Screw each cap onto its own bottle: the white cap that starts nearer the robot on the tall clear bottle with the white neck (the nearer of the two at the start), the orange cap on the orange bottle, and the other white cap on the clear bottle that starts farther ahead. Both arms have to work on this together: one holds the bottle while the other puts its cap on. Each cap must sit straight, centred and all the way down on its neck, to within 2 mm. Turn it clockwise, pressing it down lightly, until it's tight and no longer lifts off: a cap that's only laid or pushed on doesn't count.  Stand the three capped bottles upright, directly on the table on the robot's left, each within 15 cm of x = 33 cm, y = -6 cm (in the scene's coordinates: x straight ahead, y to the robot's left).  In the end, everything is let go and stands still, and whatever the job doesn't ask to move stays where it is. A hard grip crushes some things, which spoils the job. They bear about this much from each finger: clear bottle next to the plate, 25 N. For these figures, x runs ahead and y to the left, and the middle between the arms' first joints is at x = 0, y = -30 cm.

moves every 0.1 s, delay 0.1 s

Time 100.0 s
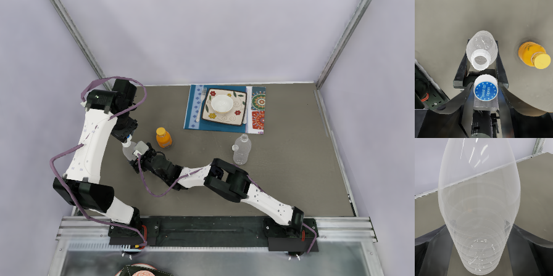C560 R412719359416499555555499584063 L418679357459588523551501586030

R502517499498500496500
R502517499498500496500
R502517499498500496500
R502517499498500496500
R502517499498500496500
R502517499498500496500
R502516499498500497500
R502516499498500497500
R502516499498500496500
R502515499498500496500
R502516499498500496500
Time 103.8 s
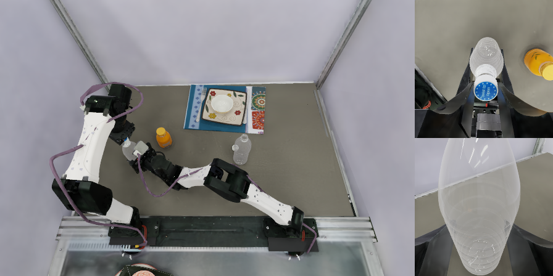C560 R412719359416500555555499584063 L413685358459588522551502586030

L501498502
L501498502
L501498501
L501498501
L501498501
L501498501
L501500501
L500503501
L500507501
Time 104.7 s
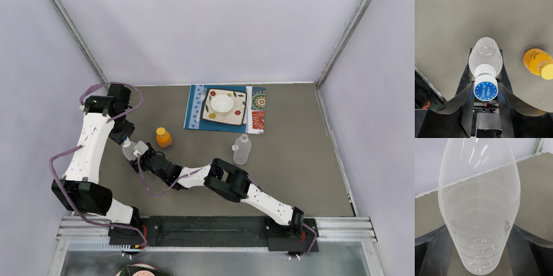C560 R412719359416500555555499584063 L414685358460589523551501586030

L500512501
L500513501
L500513502
L502512500
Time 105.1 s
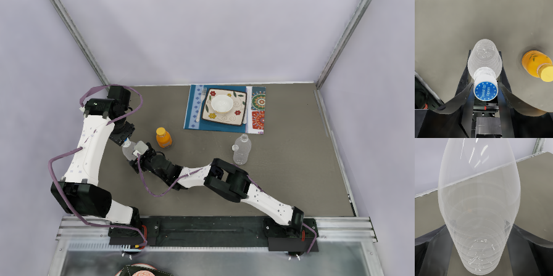C560 R412719359416500555555499584063 L413687358459588524551500586030

L503511501
L503508501499509499500
L504508502499517499500
L504508502499524499500
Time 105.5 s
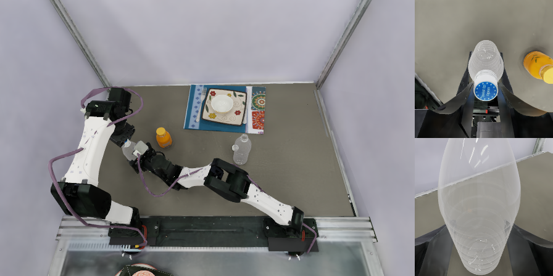C560 R412719359416500555555499584063 L413688358459588526553500585030

L504508503497528499500
L505509502496530499500
L505509502496531499500
L505509502496532499500
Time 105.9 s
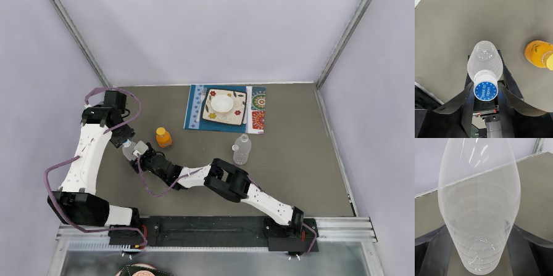C560 R412719359416500555555499584063 L413688358467587536571499570030

L505509502496532500500
L505510502496532500500
L505510502497532500500
L505510502497532500500
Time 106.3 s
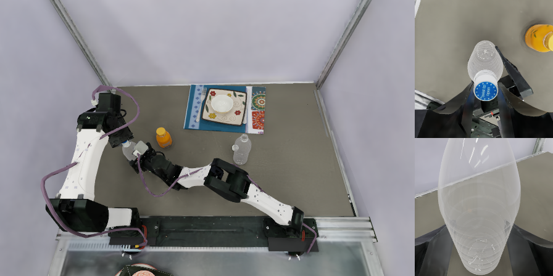C560 R412719359416500555555499584063 L413688359477587543588499548030

L505510502497533500500
L505510502496533500500
L505511502496533500500
L505511501497533500500
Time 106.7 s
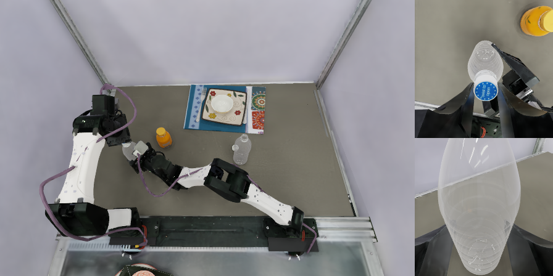C560 R412719359416500555555499584063 L414688359490587548598500521030

L505511501497533500500
L505511501497533500500
L505511500497533500500
L505511500496533500500
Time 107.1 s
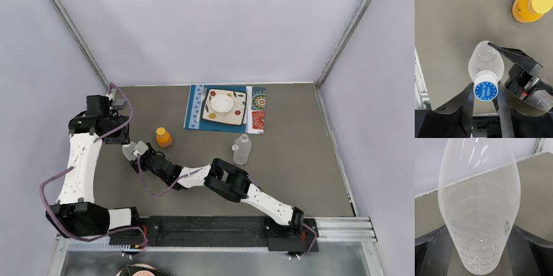C560 R412719359416500555555499584063 L414689359503587549600501493030

L505512500496533499500
L505512500496532499500
L505511500496532499500
L505510500496532499500
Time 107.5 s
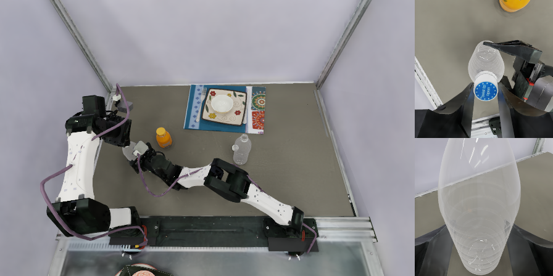C560 R412719359416500555555499584063 L415689359516587546594501465030

L505509500496532499500
L504508500496532499500
L504508499497532499500
L504508499497533499500
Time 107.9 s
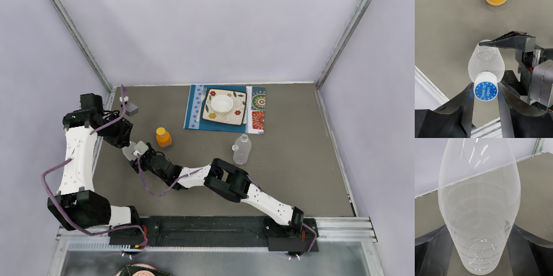C560 R412719359416500555555499584063 L415690359527588538580501440030

L504508499497533499500
L504507499497533499500
L504507498497532498500
L503507498497532498500
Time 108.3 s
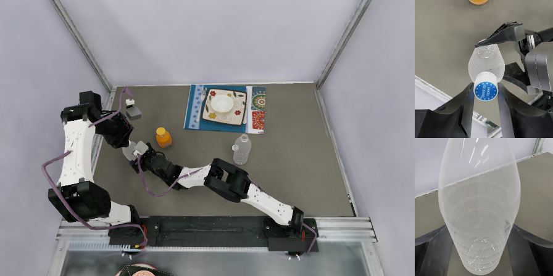C560 R412719359416500555555499584063 L416690359536589529560501420030

L503507498497532498500
L503507499497524498500
L503507499497516498500
L502507500498509498500
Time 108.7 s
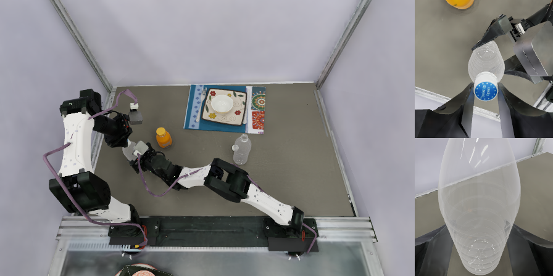C560 R412719359416500555555499584063 L416690358542589518537501407030

L502507500497505498500
L500500500500500500500
L500500500500500500500
hold
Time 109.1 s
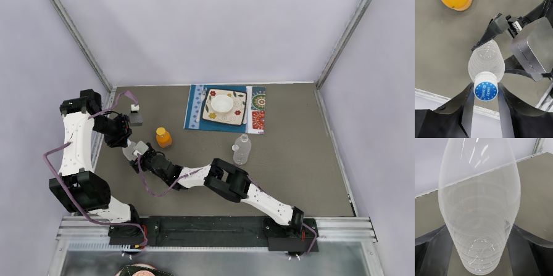C560 R412719359416500555555499584063 L416690358542589517533502406030

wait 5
L500501500500500500536
L500500500500500500536
L500500500500500500528
hold
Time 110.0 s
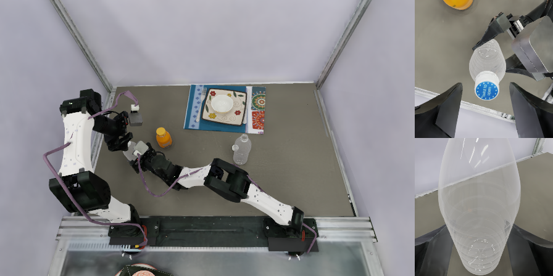C560 R412719359416500555555499584063 L416690358542589517533503406064

L502500499
L502500499
L502500499
L503499499499494498500
L503498500498487497500
L503498500498471496494
L503498500498458495494
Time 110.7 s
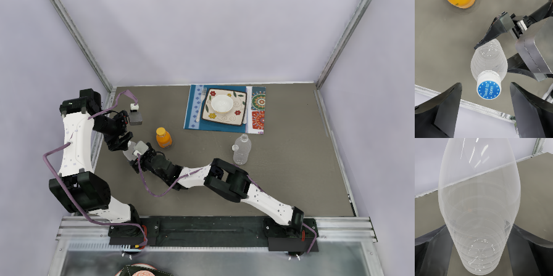C560 R412719359416500555555499584063 L416690359540589520538503408064

L502498501497448495488
L501496504498443495488
L501497507499440496489
L501501508499439496500
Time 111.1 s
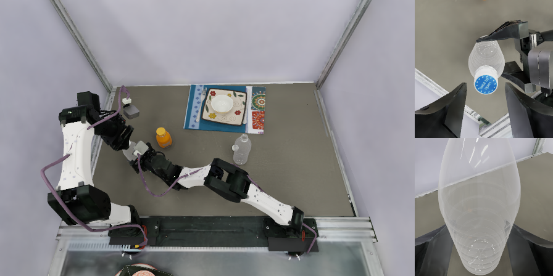C560 R412719359416500555555499584063 L415689358530589534574501433050

L499501508500438497500
L496500508501437497500
L495500508502436498518
L495500507502436499518
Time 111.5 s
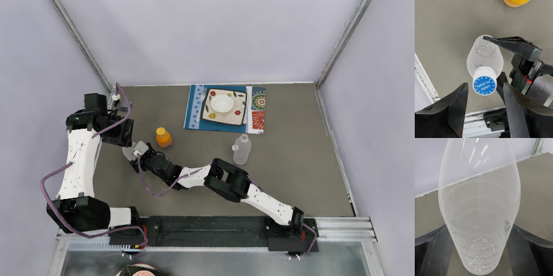C560 R412719359416500555555499584063 L415689358508590543598500481049

L495500506502444499496
L495500505503452499488
L495500505503466500488
L497501505502479500500
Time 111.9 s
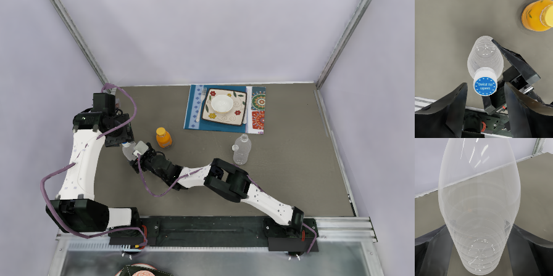C560 R412719359416500555555499584063 L414689358487589543596500528050

L499501504500488500500
L499501504500493500500
L500501503499496500500
L500500503500497500500
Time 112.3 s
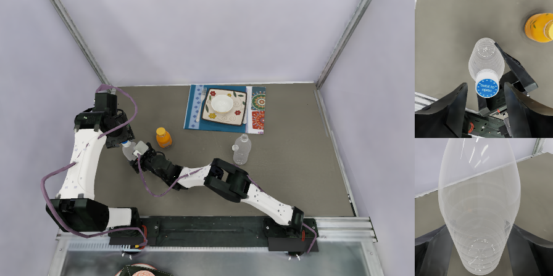C560 R412719359416500555555499584063 L413689358483589542592499540049

L501500503
L501500504
L500500504
L500500503
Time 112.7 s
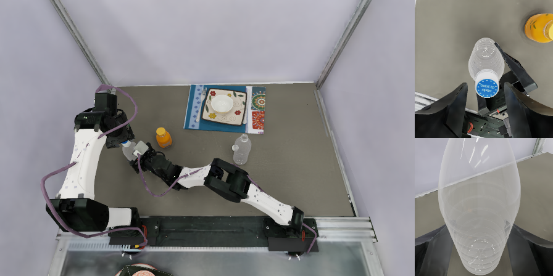C560 R412719359416500555555499584063 L413689358482589542592499540049

L500500503
L500500503
L500500503
L500500503
L500500503
L501500503
L501499503
L501498502
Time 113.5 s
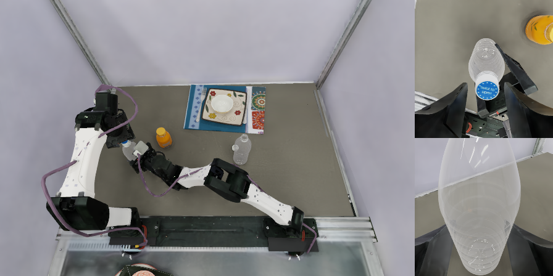C560 R412719359416500555555499584063 L413689359482589541591499542049

L501498501
L501498501
hold
L501498501
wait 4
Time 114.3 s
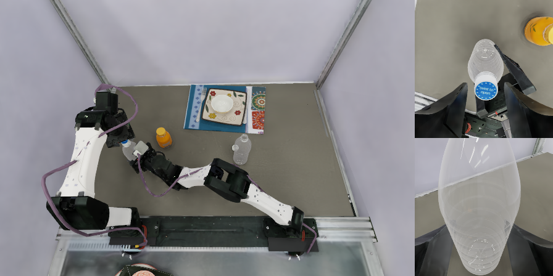C560 R412719359416500555555499584063 L413689359481589542591499542049

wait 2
L500500499499500500494
L500502500500500500494
L500502500500500500488
L500502500500500500488
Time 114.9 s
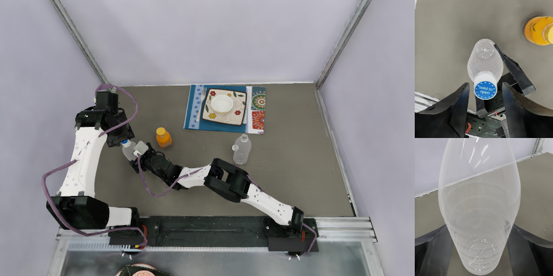C560 R412719359416500555555499584063 L413689359481589542591499542043

L500502500500500500488
L500502500500500500488
L500502500500500500488
L500502500500500500488
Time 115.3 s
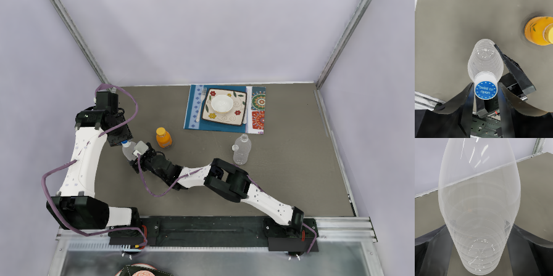C560 R412719359416500555555499584063 L413689359481589542591499542030

L500502500500500500494
L500502500500500500494
L501507500500508500494
L501509500500516500504
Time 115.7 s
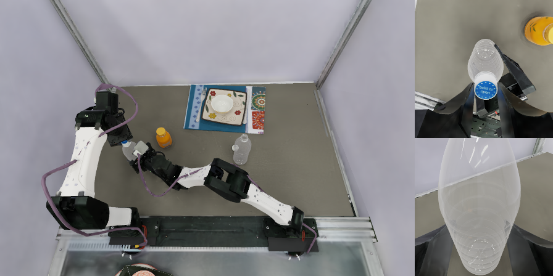C560 R412719359416500555555499584063 L413689359481589542591499542030

L502510500500524500500
L503510500499529500500
L503510500498531499500
L504510500498533499500
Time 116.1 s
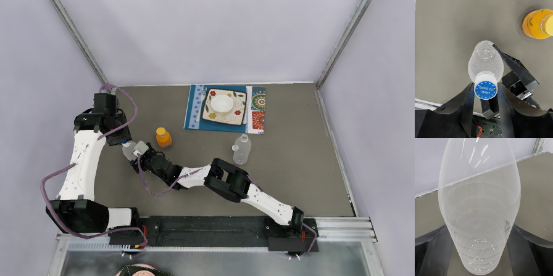C560 R412719359416500555555499584063 L414689359488588546596500526030

L504509500498534499500
L504509500498535500500
L504509499499535500500
L504509499499535500500
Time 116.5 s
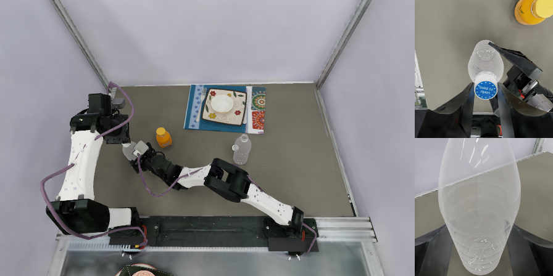C560 R412719359416500555555499584063 L414689360500588547600500500030

L504509499498535499500
L500500500500500500500
L500500500500500500500
L499500500500496500500
